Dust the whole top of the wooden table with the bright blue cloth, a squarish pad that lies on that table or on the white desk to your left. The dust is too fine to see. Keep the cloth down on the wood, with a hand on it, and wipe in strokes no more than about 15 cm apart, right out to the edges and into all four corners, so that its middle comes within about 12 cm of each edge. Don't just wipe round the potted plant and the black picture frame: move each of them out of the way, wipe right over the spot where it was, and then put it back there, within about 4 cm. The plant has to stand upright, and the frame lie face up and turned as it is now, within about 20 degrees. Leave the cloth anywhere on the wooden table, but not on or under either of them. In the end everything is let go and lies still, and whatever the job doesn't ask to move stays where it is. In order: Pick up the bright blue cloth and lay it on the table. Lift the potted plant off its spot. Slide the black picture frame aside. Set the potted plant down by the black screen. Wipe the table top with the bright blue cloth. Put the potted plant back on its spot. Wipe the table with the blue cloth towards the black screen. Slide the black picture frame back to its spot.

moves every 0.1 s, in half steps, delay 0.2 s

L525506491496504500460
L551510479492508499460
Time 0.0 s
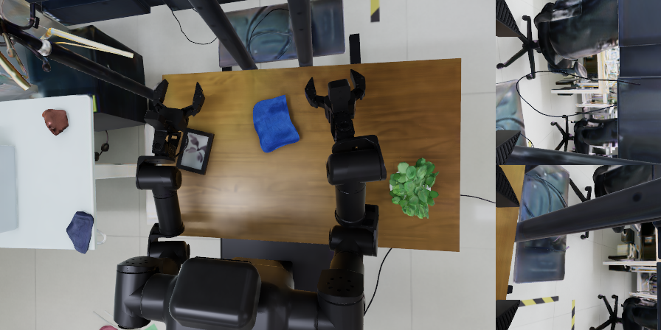C578 R510746319485559580599503516108e523735195 L394743322513525596599501487108e383742175

L591516464488514501460e479498488
L614522454486516502460e473496489
L628526448485520504469
L635526446483522504479
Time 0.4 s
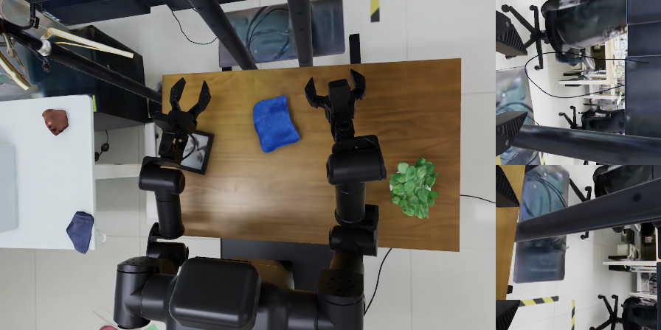C578 R510746319485559580599503516108e523735195 L409746316519532593598501479062e383742174

L635524446483520504489
L634518448485520504500e504500523
L636518449485520504500e503498530
L632520448485522506500
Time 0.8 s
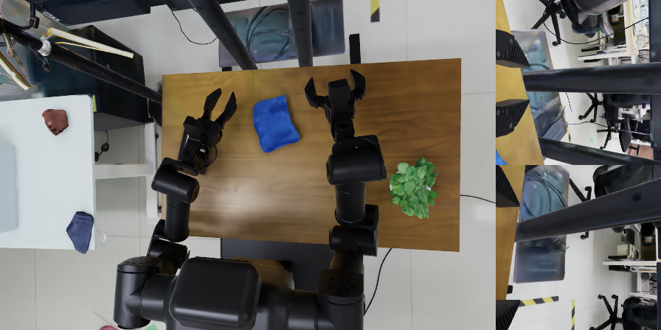C578 R510746319485559580599503516108e523735195 L435752305531544584594499466041e384742176

L634520448487522507500
L628520450487520507500
L599528461489514505500
L574530472494510503500e507496525
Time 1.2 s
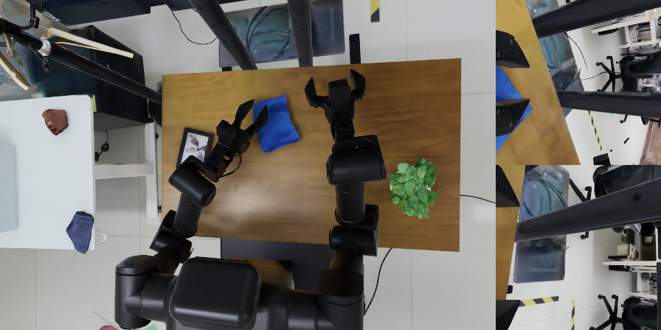C578 R510746319485559580599503516108e523735195 L461757295539554574588500453041e388742181

L536540486496506504500e482496516
L508540499
L498526502
L502512496
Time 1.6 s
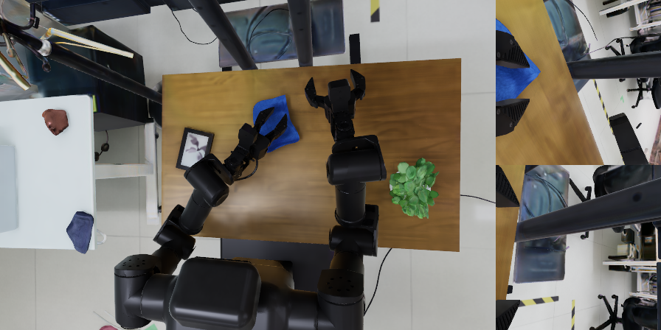C578 R510746319485559580599503516108e523735195 L470764292542557571586500449041e390742185

L502502496
hold
hold
hold
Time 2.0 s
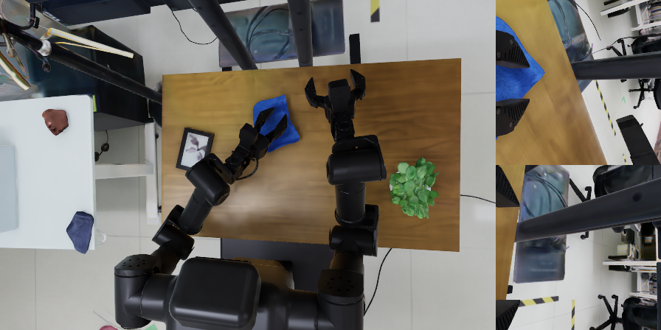C578 R510746319485559580599503516108e523735195 L470765291542557570586500449041e389742184

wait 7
L500506500
L500512500
L500514500
L500514500
L500516500e477496512
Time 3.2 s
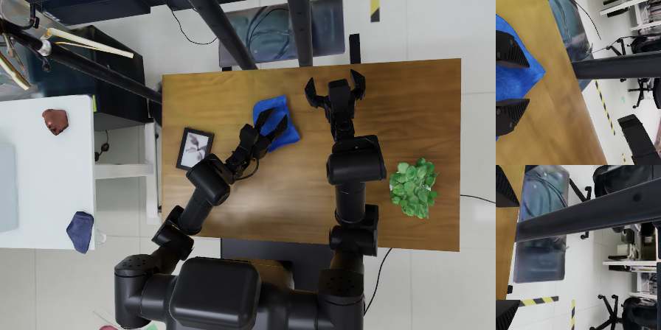C578 R510746319485559580599503516108e523735195 L470766291542557571586500449041e388742184

L498514500e472494515
L496514504
L498516502
L498516500
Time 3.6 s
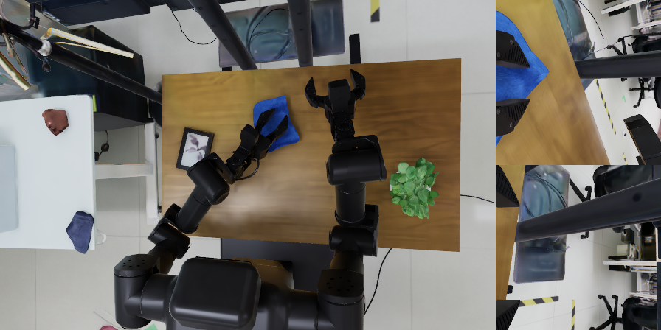C578 R510746319485559580599503516108e523735195 L470768291542557571586500449041e385741185

L500500500500500500500
L500500500
hold
hold
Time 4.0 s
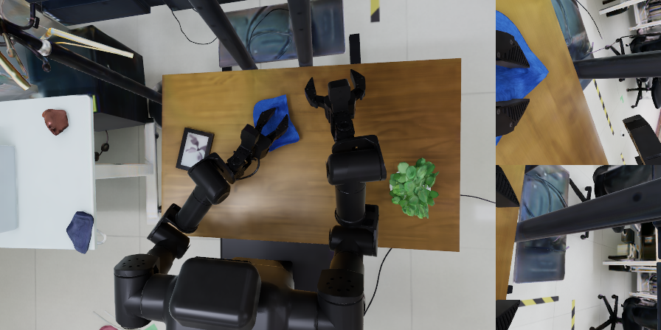C578 R510746319485559580599503516108e523735193 L471768292542556571586500449041e384741186

hold
R504510478504502496500 L496512498500506500500
R511520459509502493500 L494520497500514502500
R514544423512502497500 L465520490500516502500
R521556402516504502500 L440518481498516504500
R529570384516506502500e541492309 L414516474497516506500e405472488
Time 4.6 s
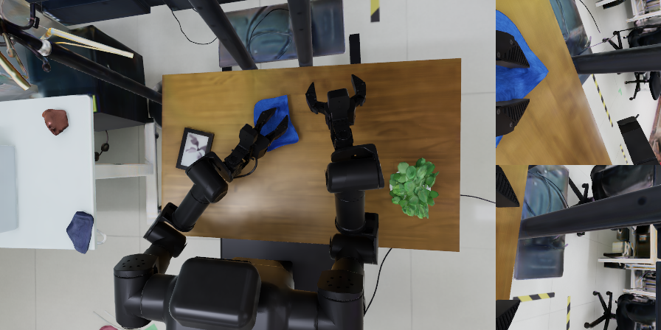C578 R512747313487552584599500515108e525736180 L470768291549554568581499442041e378739186

R529572380516506502500e547466312 L409514472498516504500
R528570388512504499500 L410512480498514504500
R523566400508504501500 L419512487497514506500
R516550427506502501500e529458421 L433510521497514506500
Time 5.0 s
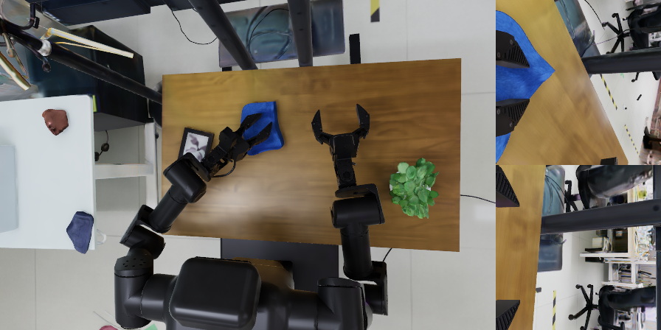C578 R517757292490539591599500511108e531734150 L454769286557556561573499432041e362734186

R514540447504502500500e539464452 L446510550498514504500
R503522472 L451508583500514504500
R498514486 L457508596500516504500
R498502498 L442506588499512506500
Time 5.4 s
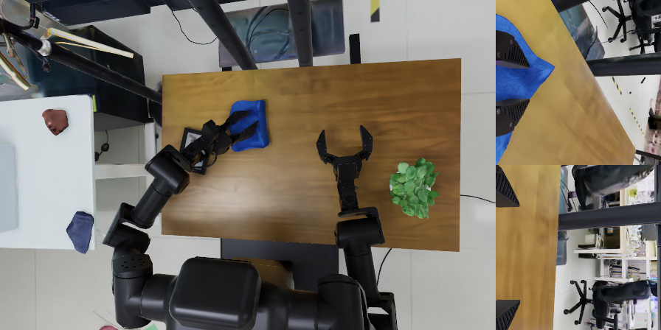C578 R520764281491535593600500510108e535728136 L444770293564557552564499423041e354728191

Re529492507 L426506572499508506500
Re535490508 L406508550
R498504498 L394508535
R498504498 L388508526498498504500
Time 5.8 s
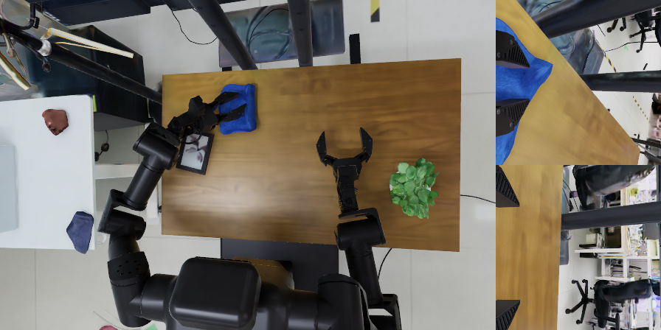C578 R520764281491535593600500510108e537727136 L432770307567558546557500418041e352722201

L387508526
L387506526
Re523494507 L387506524498496504500
Re521494506 L387506524498496504500
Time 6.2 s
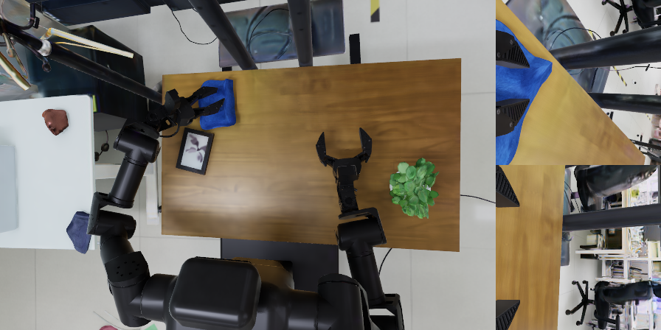C578 R519764281491535593600500510108e539726136 L412770311567559546557500418041e347717202

L388506526
L395506525
L401506521500496504500
L420506517498496504500
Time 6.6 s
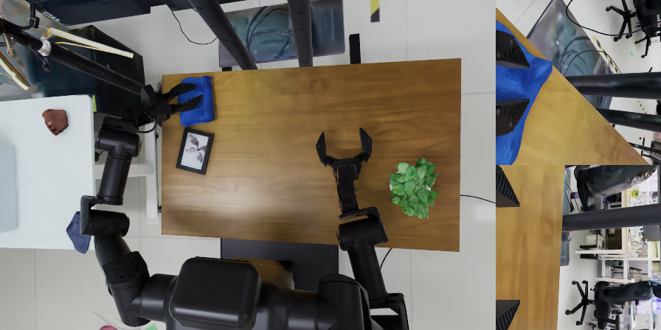C578 R519764281491535593600500510108e541725137 L392770315566560545557500418041e345713204

L436506513
L467506506
L490506503
L500506500
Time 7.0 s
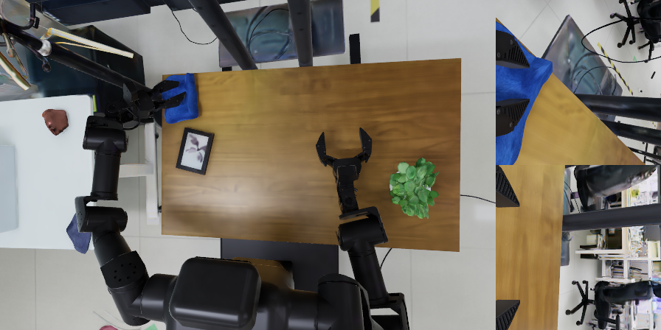C578 R519764281491535593600500510108e541725137 L379770318565561546558500419041e345711207

L500504498
L500504498
L500504498
L500504498
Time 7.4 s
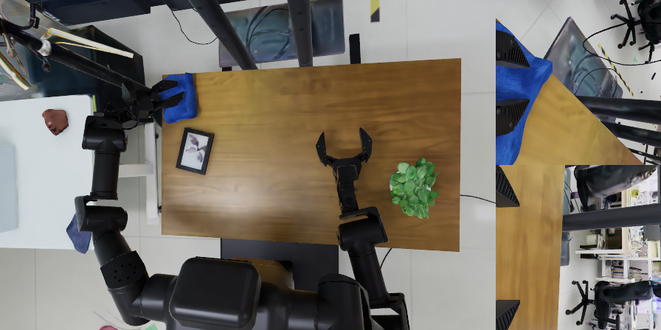C578 R519764281491535593600500510108e541725137 L379770318565561546558500419041e345711207

L500504500
L500504500
hold
hold
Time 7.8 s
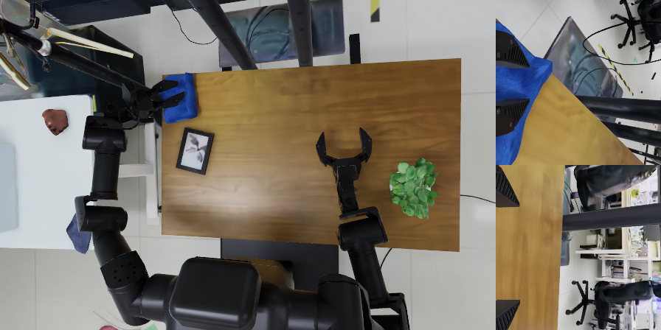C578 R519764281491535593600500510108e541725137 L379770318564561546558500419041e345711207

hold
hold
R503502474 L536504502500506502500
R508504449500504500500 L572504506500510504500
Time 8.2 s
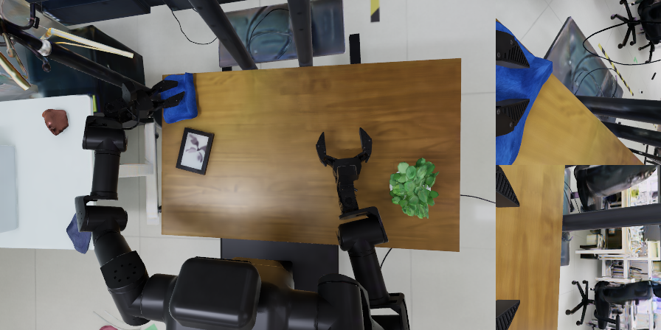C578 R519764281491535593600500510108e541724135 L379770318564561546558500419041e346711208

R512510411498506500500 L606504502498514500500
R514510387500506500500 L615504495498516498500
R518516371498508500500 L616504493500516498500
R517518365498508500500 L616502493500516498500
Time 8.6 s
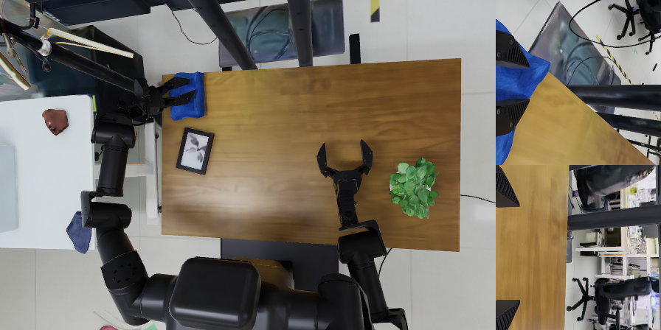C578 R521765266493534594600500507108e540716124 L396770319567562541552500415041e349713211

R517516365498508500500e500408430 L616502491500516498500
R517522363496508500500e504410442 L614502492500514498500
R519522365496508500500 L612502492500512496500
R525522368496510500500 L611502494500510496500
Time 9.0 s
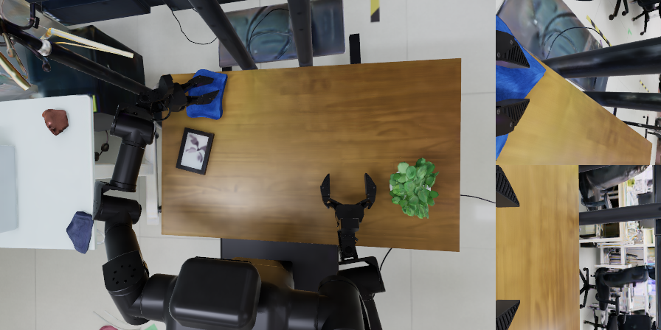C578 R525766241499533594600500501108e537700109 L418770318572560535543501410041e356716214

R553520387496522500500 L609502494500506496500
R577518406498532500500e496466485 L611502494500506496500
R604512433500540500500e508484497 L612502492
R610514452498542500500 L609502494500500496500e559522509
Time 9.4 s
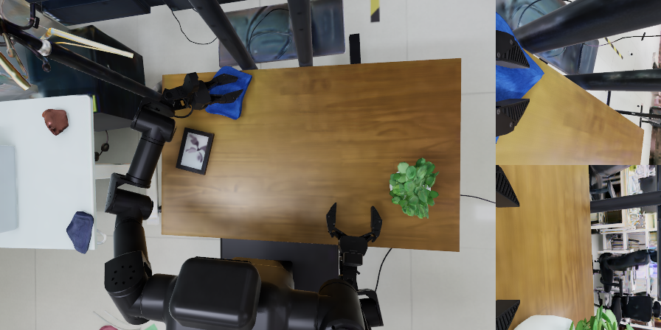C578 R536769218514533593599500485108e534689102 L440770318575558532539501408041e366719218

R607510480498540500500 L609502494e562522505
R602506501500534498500e519520514 L610506490498498496500
R575500516502524498500e536520520 L606508491498496498500
R546500523502512498500 L606510491496494500500
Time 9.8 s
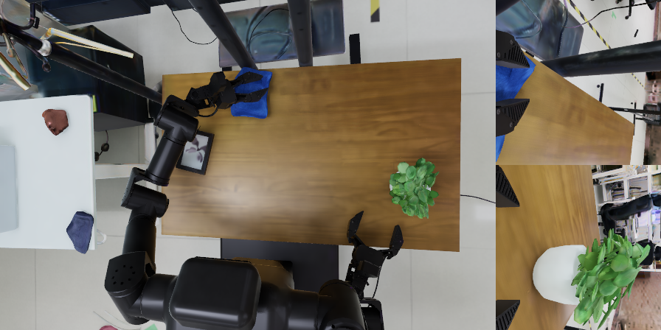C578 R558772211540535585590500457108e535689103 L462769318576555534540502408041e377722220

R519500514 L600510487496496502500
R507496509 L593510482496498502500
Re523498509 L563512457
Re525498511 L538510432
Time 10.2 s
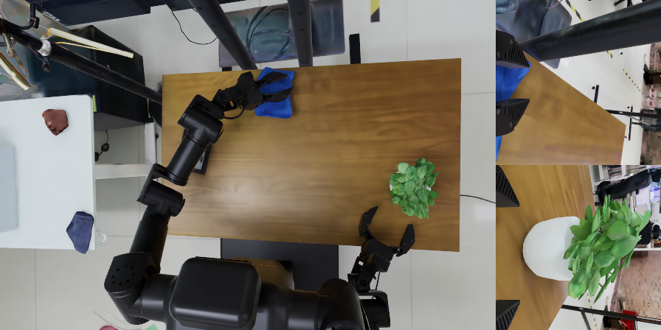C578 R563772214545534583588500452108e539692105 L482769317575555536543501410041e387724220

R498500504 L514512405498504500500e450528458
L504510388498506500500e437526451
L497512383498508502500
L505508378496510500500
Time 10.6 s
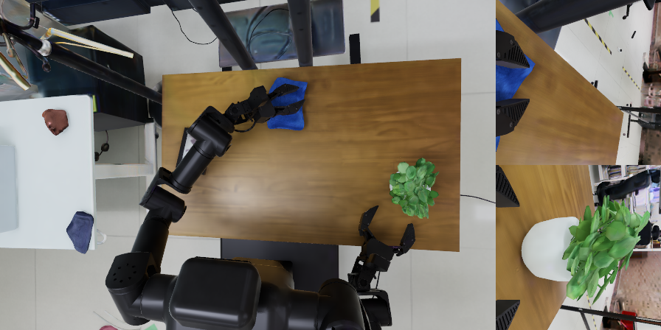C578 R563772214545534583588500453108e541691106 L486769302575555536542502409041e384728214

L501506381498510500500
Re515498506 L495506383498510500500
Re515498506 L489506384498510500500
L484504386498510502500
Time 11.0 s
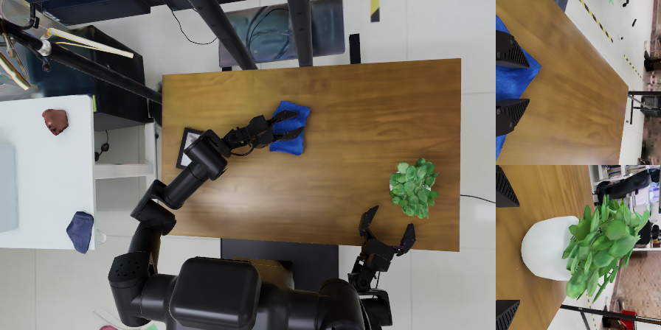C578 R564772214545534582588500452108e542691106 L486770279577555531536501407041e373732203

L482504387496508504500
L482504391496508504500
L487504416496506504500
L490504441496502504500
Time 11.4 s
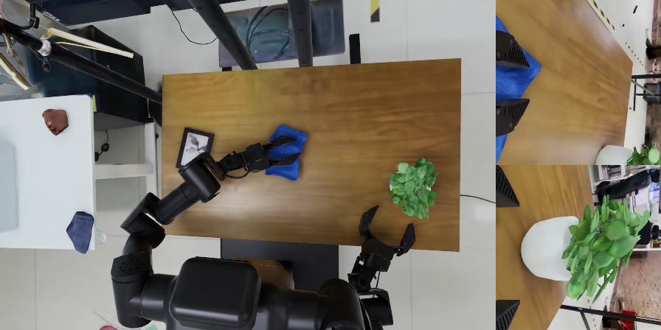C578 R563772214545534583588500453108e543691107 L483770258578557526531501405041e365733193

L496504467
L498504486
L498504496
L498504498
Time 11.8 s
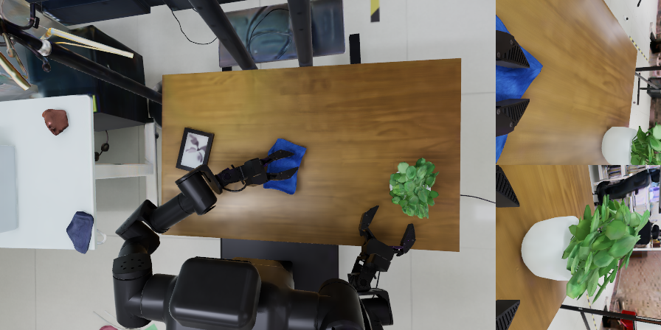C578 R564772214545534583588500452108e543691107 L482770251577558525531500405041e362733189

L498504498
L498504498
L498504498
L498504498
L498502498
hold
R506504517 L504476502500498498500
R512510534 L511452505502494496500
R519510546 L497442510505488494520
R521508551 L479442508505486492520
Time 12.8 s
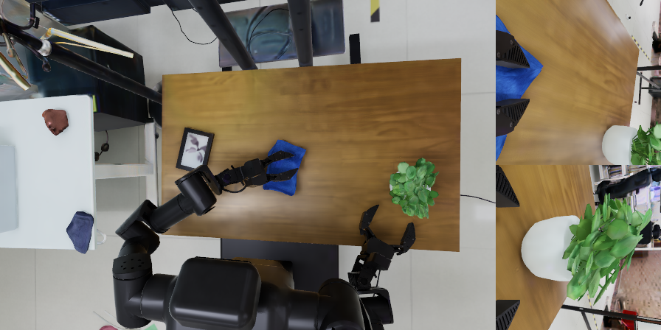C578 R564773217545535582588500452108e544693108 L482768251577559526532499405041e361733187

R521506551 L427470504502476496516
R523504549 L391488500502466496506
R523500545 L366500491502460498500
R521496543 L358500488502456498500
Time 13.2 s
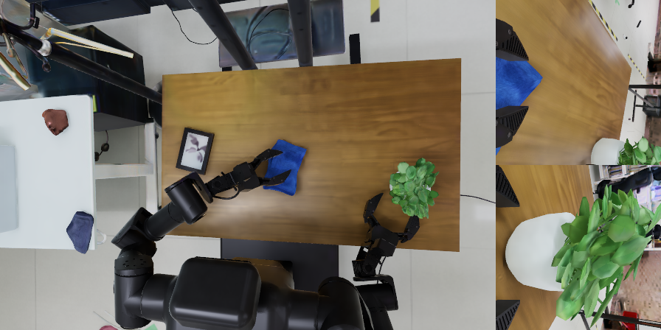C578 R568775226545535582588500452108e547698113 L469763251573557539547500412060e355730176

R521496543 L353502486502456498500
R521496543 L351504484502456498500
R520496538 L351506482502456498500
R518496534 L352508478502458498500e492408374
